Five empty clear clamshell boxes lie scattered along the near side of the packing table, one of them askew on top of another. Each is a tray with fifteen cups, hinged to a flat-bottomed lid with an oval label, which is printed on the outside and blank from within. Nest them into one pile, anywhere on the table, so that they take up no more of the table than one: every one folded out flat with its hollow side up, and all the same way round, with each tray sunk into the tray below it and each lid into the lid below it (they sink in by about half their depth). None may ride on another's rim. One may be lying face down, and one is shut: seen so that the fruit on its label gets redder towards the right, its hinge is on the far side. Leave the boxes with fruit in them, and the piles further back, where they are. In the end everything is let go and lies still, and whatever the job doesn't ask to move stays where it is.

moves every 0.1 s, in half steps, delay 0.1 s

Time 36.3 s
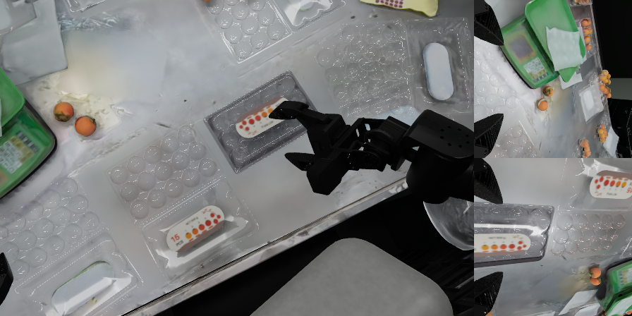C578 R514733305430569520460440569092e635662258 L386702253498557582600501502092e455692163

R482518356486476520500e513476505
R493508379485482516500e511480504
R499504412488488510500e507486503
R501502451491494507500e504492501
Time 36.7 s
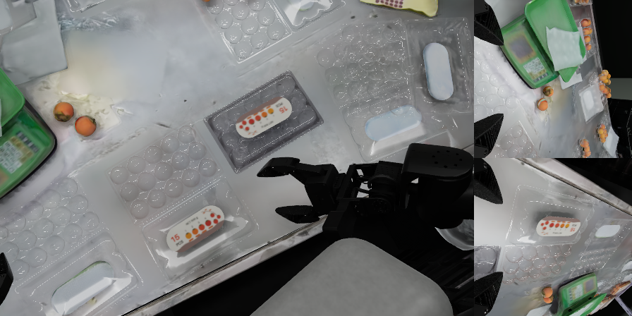C578 R510735277419559501458440568092e638657259 L386702253498557582600501502092e455692163

R501500481e502496501
R503502499
hold
hold
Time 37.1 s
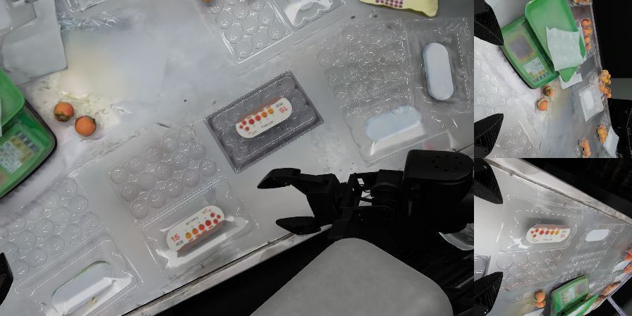C578 R510735273418557498458441569092e638656259 L386702253498557582600501502092e455692163

hold
L496504499499500504500e498498495
L489514496491502512500e494492481
L480528490484506524500e486484463
L473540487478512536500e482474446
L475550486474518541500e476462433
